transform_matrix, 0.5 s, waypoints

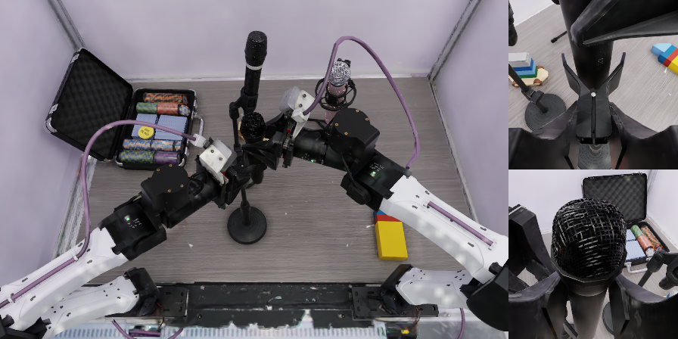R 244 32 375, 34 94 1, 94 -34 3, 37. L 212 57 298, 67 -71 -21, -73 -68 0, 24. Camera -159 12 964, 49 2 -87, 0 -100 -3
right matrix: -0.027 0.940 0.339 0.244 0.001 -0.339 0.941 0.032 1.000 0.026 0.008 0.375; gripper: 0.037
left matrix: 0.140 -0.729 0.670 0.212 -0.152 -0.684 -0.713 0.057 0.978 -0.002 -0.206 0.298; gripper: 0.024

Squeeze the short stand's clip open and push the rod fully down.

right matrix: -0.019 0.943 0.333 0.241 0.001 -0.333 0.943 0.033 1.000 0.019 0.005 0.438; gripper: 0.000
left matrix: 0.116 -0.727 0.677 0.214 -0.133 -0.687 -0.715 0.057 0.984 -0.007 -0.176 0.305; gripper: 0.000
